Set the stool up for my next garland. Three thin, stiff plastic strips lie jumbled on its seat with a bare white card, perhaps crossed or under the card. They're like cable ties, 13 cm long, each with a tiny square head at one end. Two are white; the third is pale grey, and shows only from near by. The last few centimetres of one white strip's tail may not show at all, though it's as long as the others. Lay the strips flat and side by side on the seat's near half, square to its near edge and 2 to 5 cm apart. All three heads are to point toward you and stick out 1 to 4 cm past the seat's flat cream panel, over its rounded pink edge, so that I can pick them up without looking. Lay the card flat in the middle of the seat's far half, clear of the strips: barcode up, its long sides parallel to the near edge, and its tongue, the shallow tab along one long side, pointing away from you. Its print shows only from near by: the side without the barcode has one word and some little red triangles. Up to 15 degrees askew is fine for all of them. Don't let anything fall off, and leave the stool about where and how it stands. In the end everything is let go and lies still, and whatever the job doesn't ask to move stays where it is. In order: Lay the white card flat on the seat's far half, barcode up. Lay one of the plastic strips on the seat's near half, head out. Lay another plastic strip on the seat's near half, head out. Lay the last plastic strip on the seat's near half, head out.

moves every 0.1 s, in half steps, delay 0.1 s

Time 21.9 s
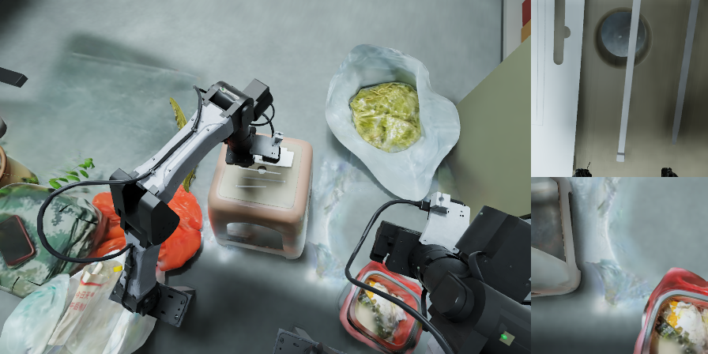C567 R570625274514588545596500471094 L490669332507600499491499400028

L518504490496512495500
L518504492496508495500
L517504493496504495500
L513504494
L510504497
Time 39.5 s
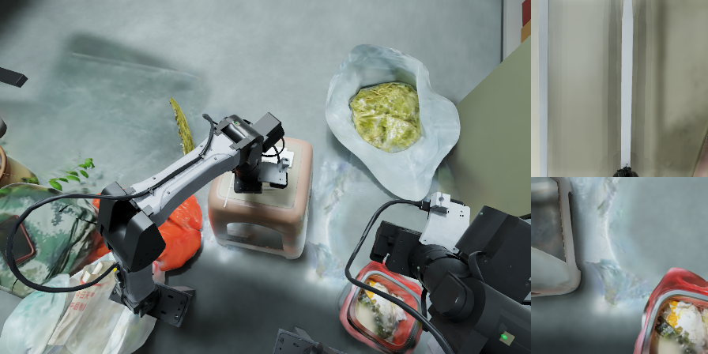C567 R570625274514588545596500471094 L495674316507600496499496400001

L509484510
L507488508
L507486508
L507486508
L506488506
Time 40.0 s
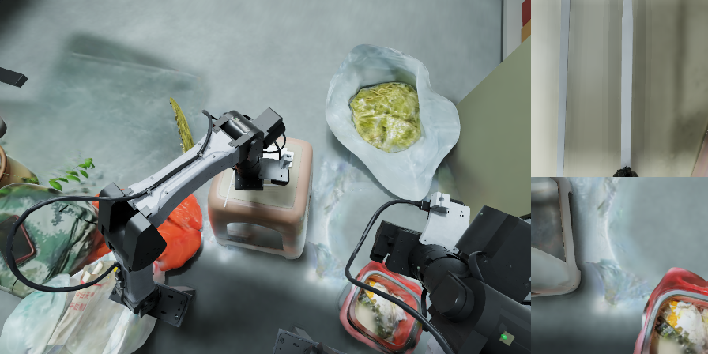C567 R570625274514588545596500471094 L496672317508600497499497400001

L503492503
L503496501
hold
hold
R480514517495492497491 L478498509503492501500
R458528532491484497491 L455496518503482501500
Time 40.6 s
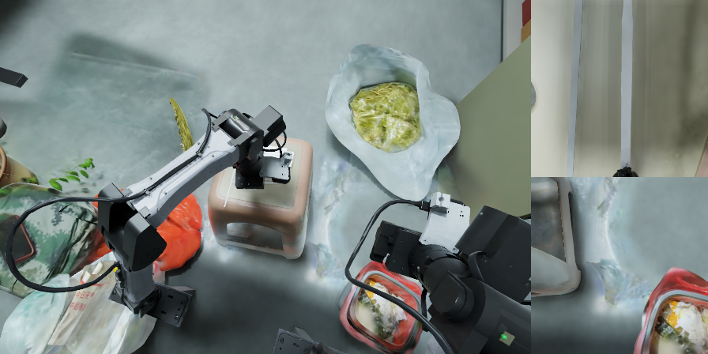C567 R569625274514588545596499471092 L497671318509600498499498400001

R443542545484478497495 L434494523501476504500
R464538532485488499500 L437494518501478504500
R467540534486490496490 L435484519505478503500
R459540536486486496490 L428482519507478502500
R447548544484480497495 L417482524508474504500
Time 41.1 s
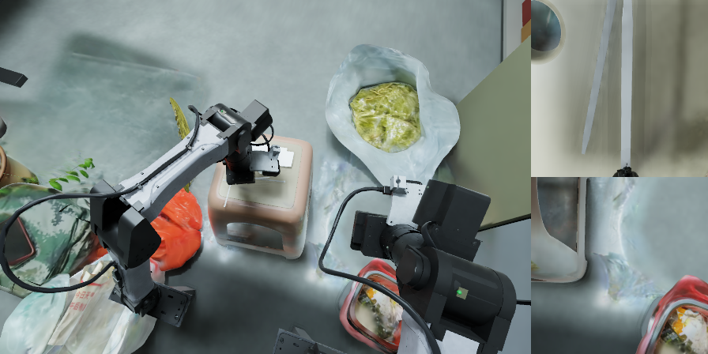C567 R559630281510591541599496487079 L489671321507600497510497401001

R466540532487488498500 L433484521508478504500
R464540532486488496490 L435486521508478504500
R457540535486486496490 L429488521508476506500
R444546547484480497495 L416486525508472506500
R463534535489488497500 L433486519508480506500
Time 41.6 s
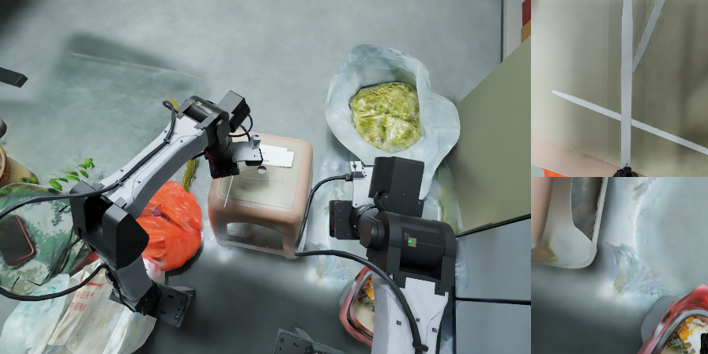C567 R549638289505594533600493502067 L478670326507600499524497403001

R463528537492486496490 L433486519508480506500
R457522543494482496490 L428486519508478506500
R444528554492476496495 L415486523508472506500
R459520542495482497500 L431486516508478504500
R459520542495482497490 L433486515508478506500
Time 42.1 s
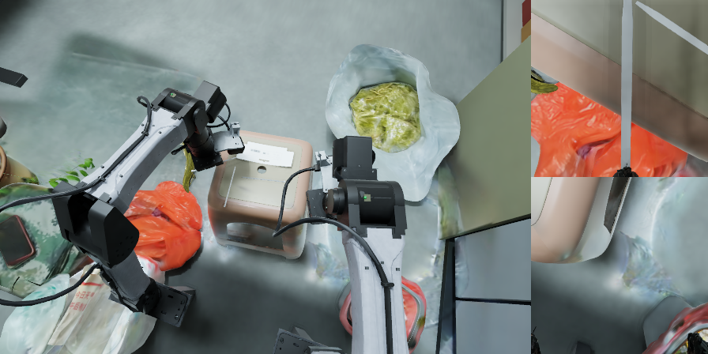C567 R539646297502597525599494516058 L466669331506600502537499407001

R453518549496478499490 L428486517508478506500
R440528555493472498495 L417486522508474506500
R455524537494478500500 L433486515508480506500
R453522536494476500490 L458486505508466504500
R447520544494474502490 L477486499506452500500
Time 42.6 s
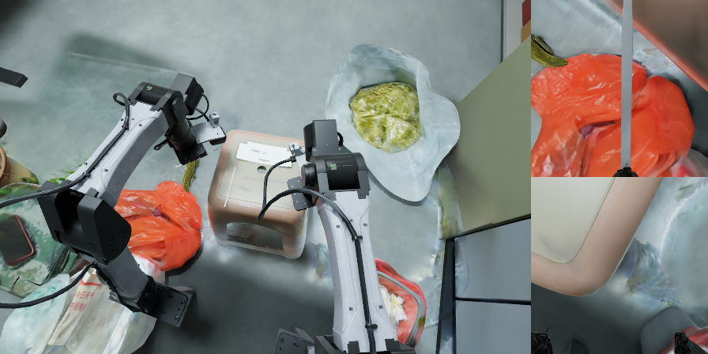C567 R531652305501598519596494529046 L456668335504600503549501413001

R435530552492470502495 L480488498504436499500
R450528535492476502500 L480488498504448501500
R448528533493476504490 L480488498504444501500
R441522540494472506490 L480490498504438499500
R433528547492470507495 L480490498504432499500
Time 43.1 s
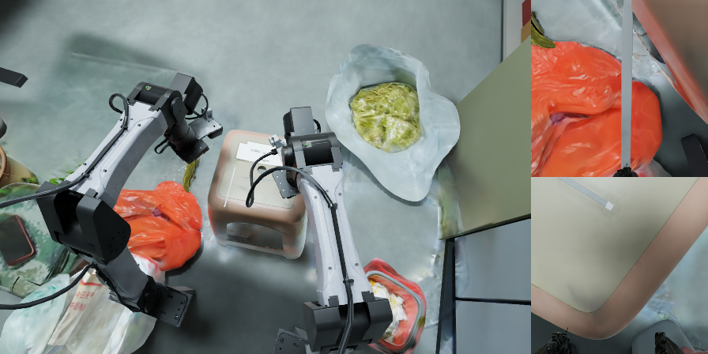C567 R522657313498599514591495542032 L456668335504600504572500431001

R443530533492474507500 L480490498504444501500
R452526528494478506500 L480490498504448501500
R455516525496480506500 L479490498504454501500
R456514527498482507500 L480490498504458501500
R459518522496482506500 L480490498504464501500
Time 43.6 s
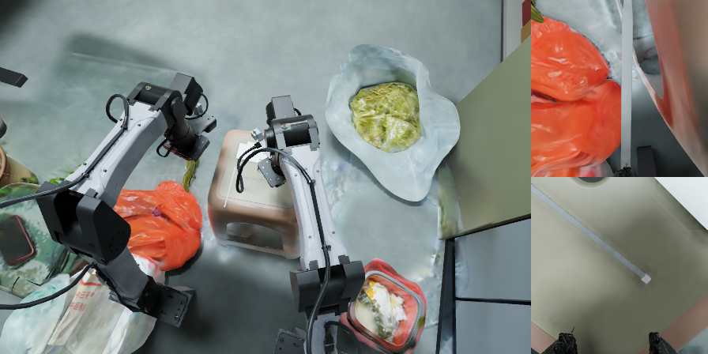C567 R514662320495599509584499554030 L456668335504600504590499456001

R465518515496484506500 L480490498504468501500
R469514514497486505500 L480490498505472503500
R470512512497488505500 L480490498505476503500
R472512511497490505500 L480490498505478503500
R472514511497490505500 L480490498505480503500
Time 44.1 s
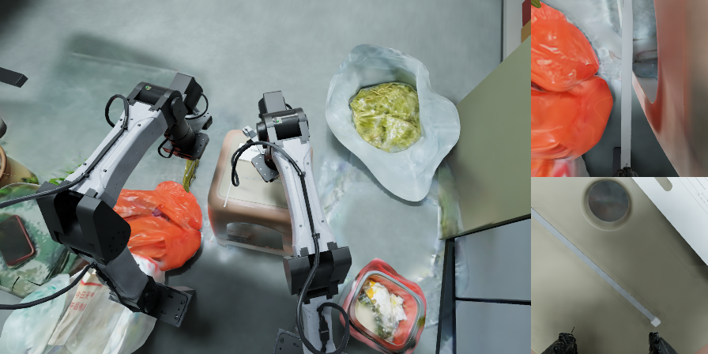C567 R510664324493599508580501560030 L456668335503600504596498470001

R471514509496490506500 L480490498505480503500
R475512506501446502500 L480490498505484503500
R478510505508402498500 L480490498505488503500
R483508499511368494500 L480490498505492503500
R484506497512350492500 L480490498505494503500
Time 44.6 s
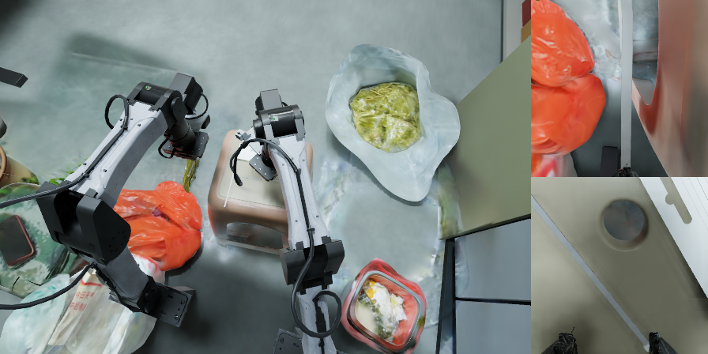C567 R508666325493600506562500578030 L456668335503600505597498478001

R484506497509388495500 L482492497505496503500
R484506497504428499500 L487494498
R484506495500462500500 L491498499
R484504495499480503500 L496502499
R484504497499488503500
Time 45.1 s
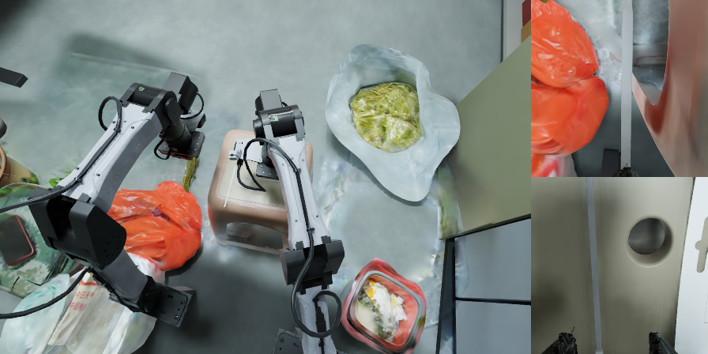C567 R508666326493600507514494599030 L454667334503600507598499480001

R486504496499492503500
R489504497499496503500
R492504496
R495504497
R497504499
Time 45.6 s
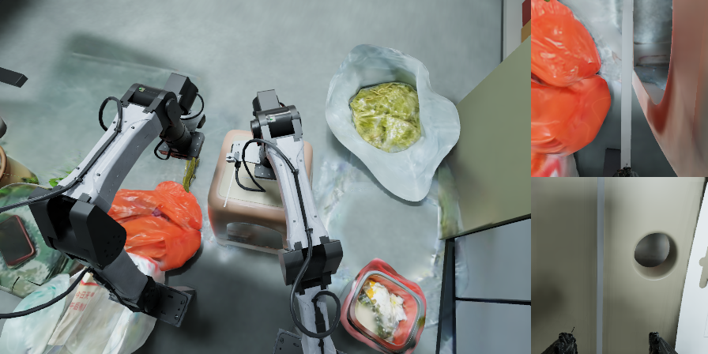C567 R506666325492599506509494599030 L454667334502600507598499480001

R499504498
R500504500
R501504497
R502504499
R501504497
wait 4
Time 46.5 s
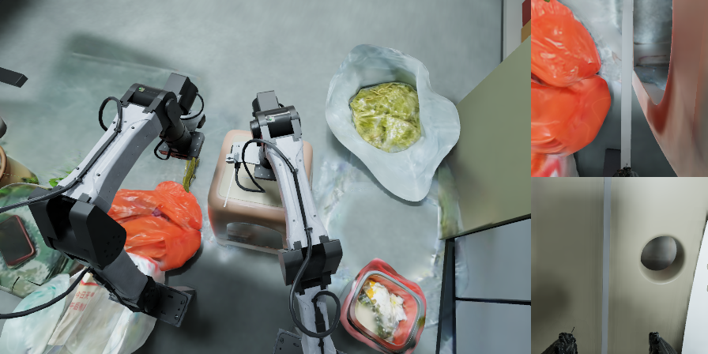C567 R506667325492600505509496599030 L454667334502600507598499480001

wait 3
R500502500
R500508500498500501500
R501504496
R499502496498500501500
R499508496
R499506496
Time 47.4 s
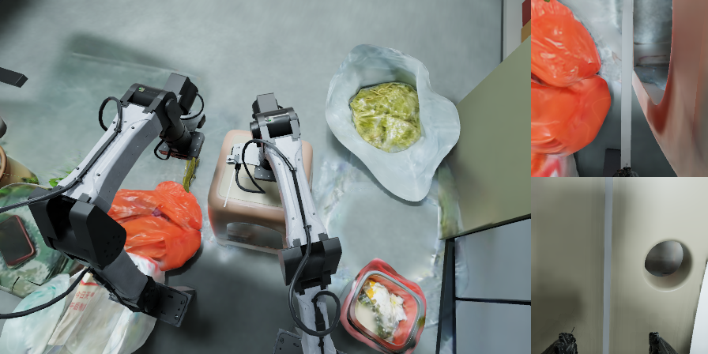C567 R506669325492600503509497600030 L454667334502600507598499480001

R499508496498502501500
R498500494
R497494497500502500500
R496496495
R496494499
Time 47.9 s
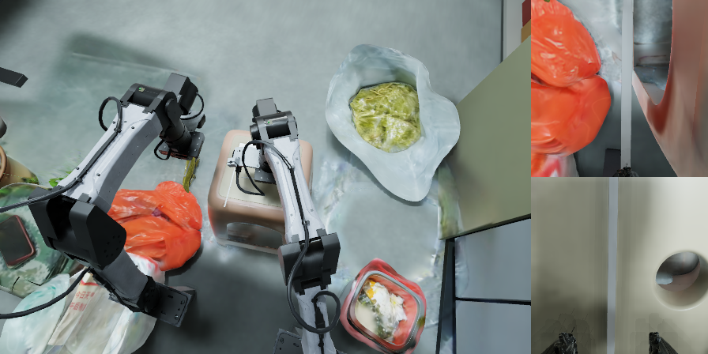C567 R506674324493600500510500599030 L454667334502600507598499480001

R497496497
R499498496500500500500
R499494496
R499492498
R499496496502500499500
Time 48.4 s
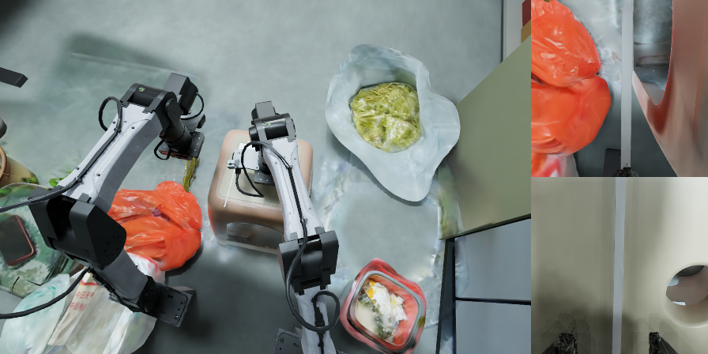C567 R505677323493600498510502599030 L454667334502600507598499480001

R497492499
R498488501
R498494501
R497500499503500501500
R499502498
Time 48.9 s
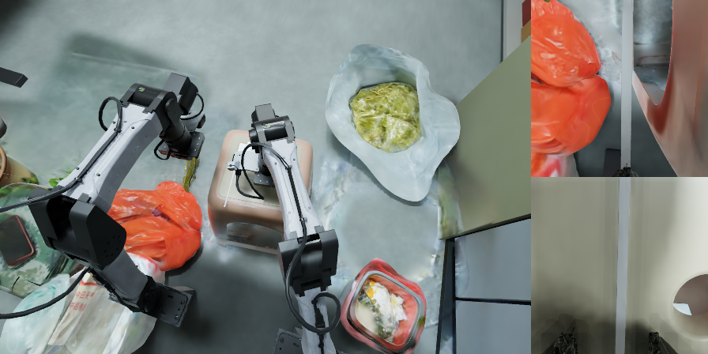C567 R505679323493600499511502599030 L454667334502600507598499480001

R500500500
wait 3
R500504500
R500508500
R500508500500500500495
R500508500500500500495
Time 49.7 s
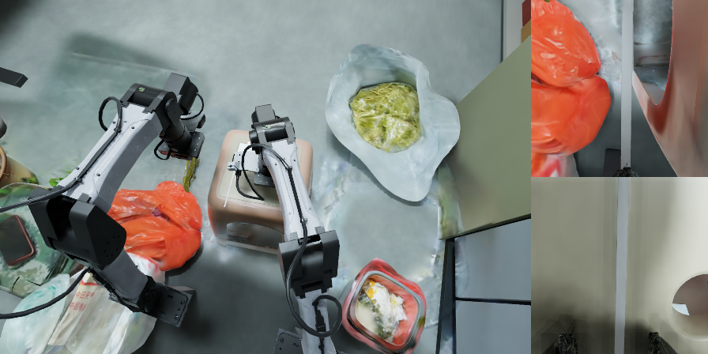C567 R505679323493600500511501599029 L454667334502600507598499480001

R499508498498500501492
R501508496497500499492
R500508494496500499492
R500508494496500499492
R501508496497500499493
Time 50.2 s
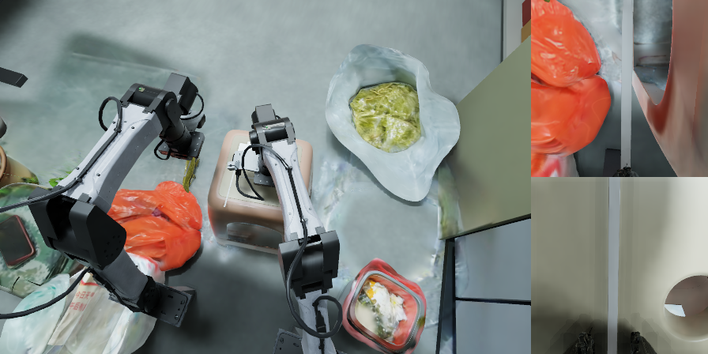C567 R505679324493600501511500599015 L454667334502600507598499480001

R501506496497500499494
R501508496497500499495
R501508496497500499495
R501506497
R502506499
